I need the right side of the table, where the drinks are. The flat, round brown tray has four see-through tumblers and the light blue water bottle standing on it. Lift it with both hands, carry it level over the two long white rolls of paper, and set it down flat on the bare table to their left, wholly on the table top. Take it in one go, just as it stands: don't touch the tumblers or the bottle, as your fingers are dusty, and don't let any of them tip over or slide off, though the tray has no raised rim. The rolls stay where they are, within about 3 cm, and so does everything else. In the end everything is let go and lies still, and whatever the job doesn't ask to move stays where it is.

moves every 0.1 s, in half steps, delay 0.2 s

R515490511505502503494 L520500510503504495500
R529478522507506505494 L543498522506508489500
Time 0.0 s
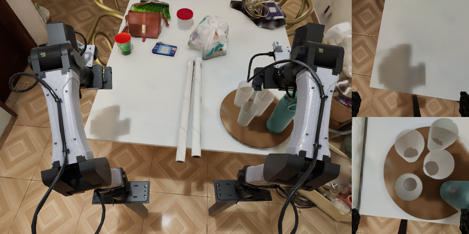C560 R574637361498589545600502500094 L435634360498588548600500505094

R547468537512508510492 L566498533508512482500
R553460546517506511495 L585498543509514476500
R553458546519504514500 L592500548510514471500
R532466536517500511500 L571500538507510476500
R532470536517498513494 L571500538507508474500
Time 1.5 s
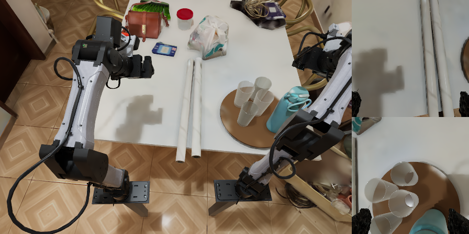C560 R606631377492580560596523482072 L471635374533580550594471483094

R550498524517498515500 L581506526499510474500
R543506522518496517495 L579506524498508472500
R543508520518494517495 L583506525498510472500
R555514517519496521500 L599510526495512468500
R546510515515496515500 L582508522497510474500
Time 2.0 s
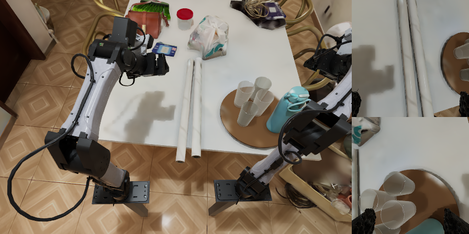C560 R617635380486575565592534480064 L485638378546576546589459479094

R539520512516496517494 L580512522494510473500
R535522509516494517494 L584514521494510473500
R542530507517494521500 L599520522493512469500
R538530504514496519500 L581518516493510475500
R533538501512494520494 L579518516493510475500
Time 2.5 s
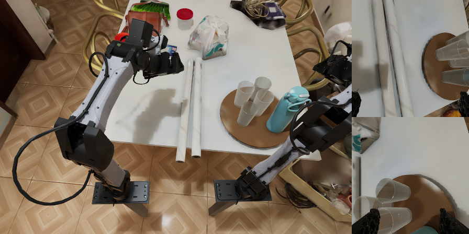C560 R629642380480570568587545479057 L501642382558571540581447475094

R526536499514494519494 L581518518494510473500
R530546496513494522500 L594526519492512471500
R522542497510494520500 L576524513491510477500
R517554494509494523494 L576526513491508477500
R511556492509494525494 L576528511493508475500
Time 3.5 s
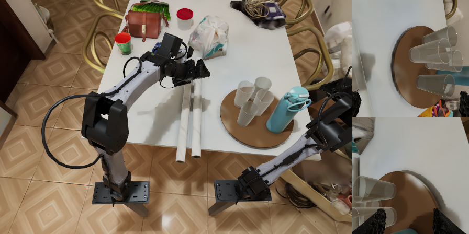C560 R642662376468563570577561480046 L524657387573563527568431477094

R497556486509496525500 L566540504492508481500
R490558484507496525500 L562546501492508481500
R480558482508496527500 L562544501492506479500
R477568480508494529500 L569554500492508479500
R482556483508496527500 L558546496492508483500
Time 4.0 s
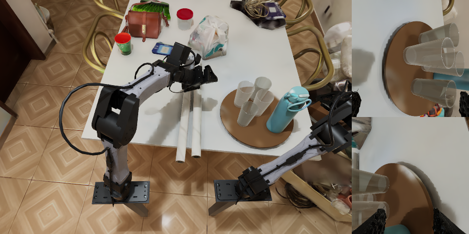C560 R643674372461560570571568482046 L534667389578559522563425480094

R476558483508498527500 L554550493492508483500
R465554481508498529500 L554550493494506483500
R461560478508496529500 L560562494494506483500
R470546486507498525500 L551552489495506487500
R468544486507498523500 L546548486495506487500
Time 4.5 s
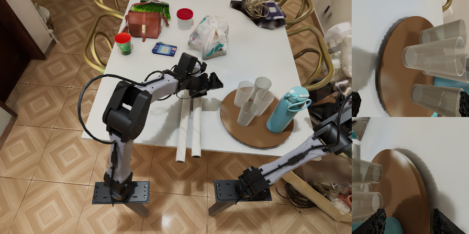C560 R640687368452556568564575483046 L543679389581555519558420483094

R465536489507500523500 L540538487499506486500
R461534490507500523500 L539538490499504488500
R465534491506502521500 L536542486498506490500
R470528494506502521500 L532536485498506490500
R477518497506502519500 L526524488498504490500
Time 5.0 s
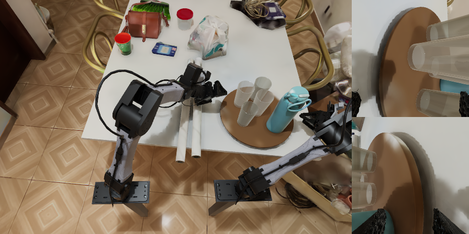C560 R635696365447553566559579485046 L549689387583553516555418484094

R479512498506502517500 L522520489498504492500
R475510497506504517500 L520518490498504492500
R473510498506504519500 L520522488499504494500
R473508499506504519500 L519526486499504494500
R478504501506504517500 L519526484
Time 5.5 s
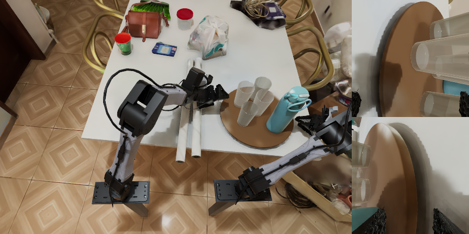C560 R633701364445551565557581485046 L551693386584551516554417484094

R476504501506504517500 L517528484
R478502501504504518500 L514526487
R480496502506504517500 L510522490
R484494503505504515500 L507520492
R482492504506504517500 L505520493
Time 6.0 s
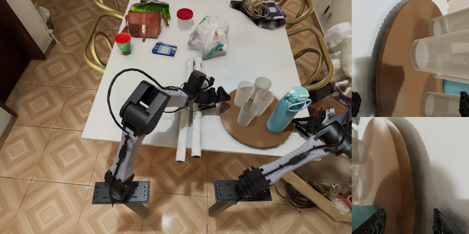C560 R631703363444551566557581485046 L554695385585550516552416483094

R482492504504504518500 L504520491
R482492502504504518500 L504520491
R482494500501502516500 L504518491
R483496497501502514500 L502518491
R485496497499502513500 L499514494
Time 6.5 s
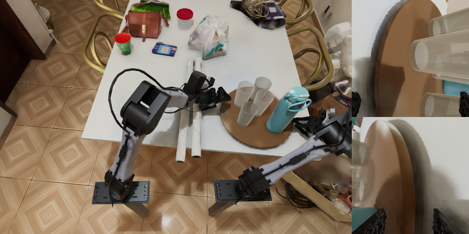C560 R631703364444549567556582487046 L554695385586549516551416483094

R489494498498500509500 L497512495
R496496499 L495512495
L495510495
L495510495
R504498501 L495510497
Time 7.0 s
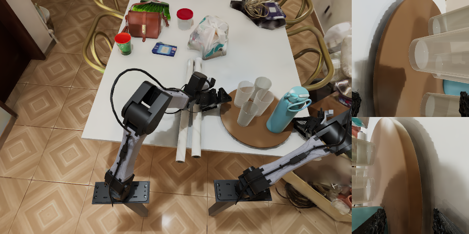C560 R629702364442545568550586486046 L555696385586548515550415482094

R504498501 L495510497
R506498501 L495510497
R506498501 L497510496
R504498501 L497510496
L497510496
L497510496
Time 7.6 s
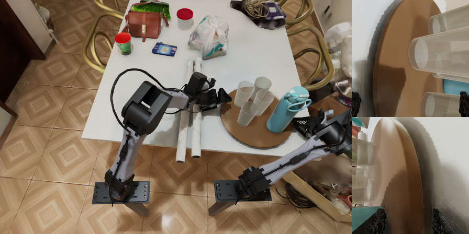C560 R629702364442545568550586486046 L555696384587548515550415482094

L497508496
L497508496
L495508497
L497508496
L498506498
R500504500501498496500 L507516494496496503500
R500506502503496493500 L514528491497492505500
R501506504503496493500 L512530491497492505500
R503508504503496495500 L509528492499492504500
R503510504 L505510503504492501495
R499510506 L502512502503490504495
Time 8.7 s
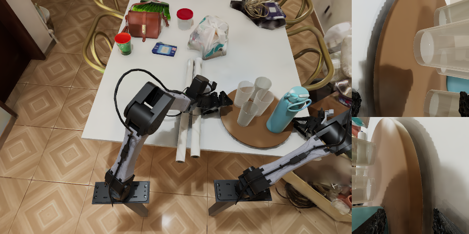C560 R629702364442545568551585487046 L557699382586549513551415484094

R489512506 L510514498503492504495
R481514508 L517516494503494504500
R475516509500500498494 L521520494503496504485
R473514510500500498494 L523522493505496503486
R482504512 L520520498504498501493
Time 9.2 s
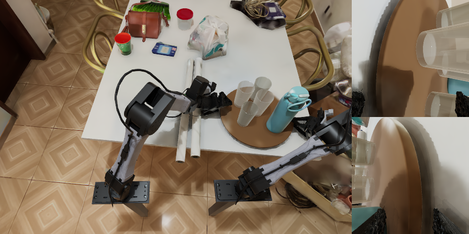C560 R628703364441545567551585488045 L557700382586549515551415486083

R488498513502500491500 L516520501504498501482
R488498511502500489500 L515524501504498501482
R490494510502500489500 L511520502504496501479
R495492507502500489500 L509512502504498501488
R499492506502500489500 L509508502504498501494
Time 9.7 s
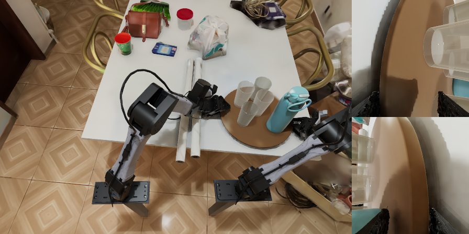C560 R624704365440543567548587487040 L558703381585550515552415487052

R501492506502500489500 L509504502506498501500
R501492506502500489500 L509504502506498501500
R501492506502500491500 L509504502506498501500
R501492506502500491500 L509502502506498501500
R501492506500500492500 L509504502506498501500
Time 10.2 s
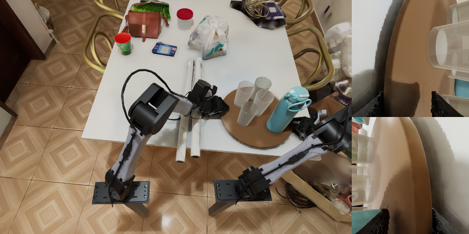C560 R623704365440544567549586487040 L558704381585550515552415487043

R501492504501500494500 L509504502506498501500
R502496502 L509504502506498501500
L509504502506498501500
L509502502506498501500
L509504502506498501500
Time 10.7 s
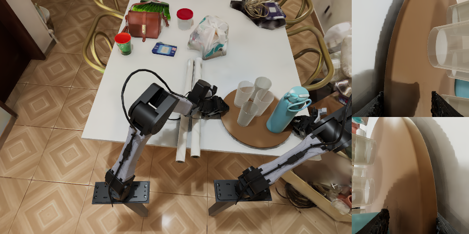C560 R624703366442545568553584488040 L558704381585550515552415487043

L511500502
L513496501506498501500
L513496501506498501500
L515496501506498501500
L515496501506498501500
L515496501506498501500
L515496501506498501500
L515496501506498501500
L515496501506498501500
L515498501506498501500
L515496501506498501500
L515496501506498501500
L514488499504498499500
L516478497501500496500
L516478497500500492500
L514480497502500489500
L514484497504500489500
L514490497506502491500
L514494499506502491500
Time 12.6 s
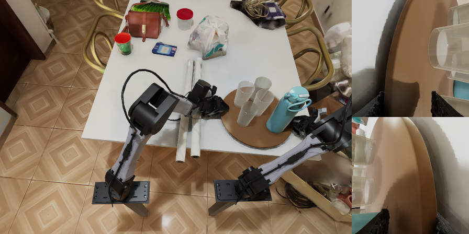C560 R624703366442546568553584488040 L558704381585550515551415490043

L512496499507502492500
L512496499507502494500
L510496500505502497500
L510496500505502497500
L510496498505502497500
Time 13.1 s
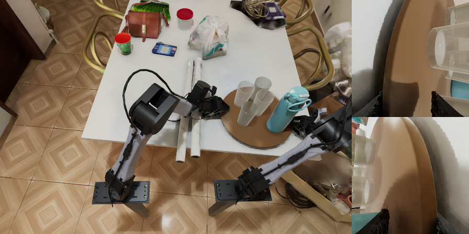C560 R624703366442546568553584488040 L559704381587547515549413490043

L510496500505502497500
L508498500505502497500
L508498500505502497500
L508498500505502497500
R500500498500500500484 L508496500505502497475
R500500498500498500484 L508498500505502497475
R498496502500500502491 L511488502507502496487
R497492505503500504494 L513482501509502496495
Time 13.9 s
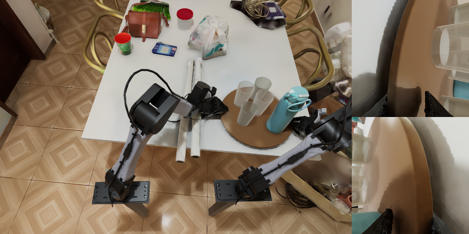C560 R624704366442547567554583487032 L558706381587548515549413491028

R497492505503500504495 L513482501509502496495
R497492505503500504495 L513482501509502496495
R497492505503500504471 L513482501509502496476
R497492505 L513482501509502496490
R497492505 L511482502509502496490
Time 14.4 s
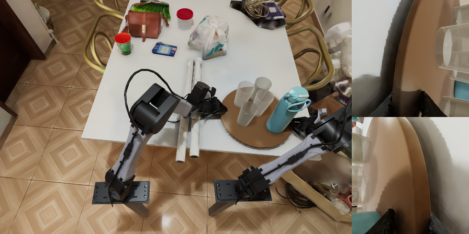C560 R624704365442548566554583487030 L558706381587548515549413492025

R497492505 L511484502509502496490
R497492505 L513484501509502496490
R499492504 L509480502509502496490
R501490504 L505478503511502496490
R503476504504500501490 L503466504511502496490
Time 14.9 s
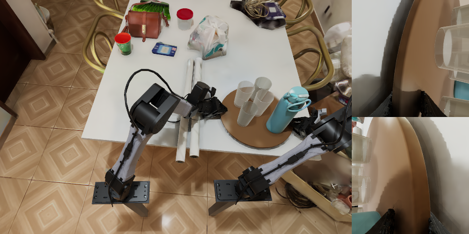C560 R624704365442547566553584487029 L558706381587548515549413492024

R503466504 L501454504511502496490
R503446504 L501430504514502497490
R505426503506502499490 L501408506516502497490
R505410503507502496490 L504386507518502498490
R505392505509502496490 L506366509522504497490
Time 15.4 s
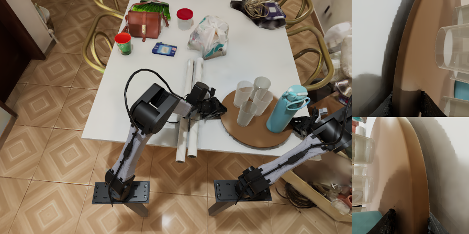C560 R624702365441547565551585486028 L558706380587548513549413496024

R508384509511504494490 L510354516529504494490
R510392510514506491490 L513360524535504491490
R515392511516506487490 L518358529539504490490
R515400513518506486490 L519366531540504487490
R515404513516506487490 L519368531540504487490
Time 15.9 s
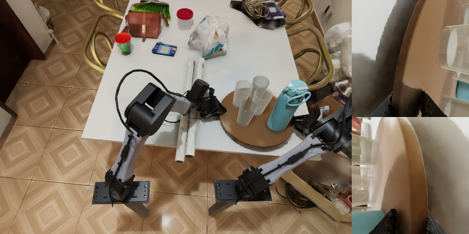C560 R622698364437546563548586484026 L556703377585552509552415504025

R515410513518506486490 L519374531542504487490
R515414513518506486490 L519378533542504487490
R515416513517506484490 L519378533542504487490
R515418513517506484490 L519378533543504489490
R515418513517506484490 L519378533543504489490
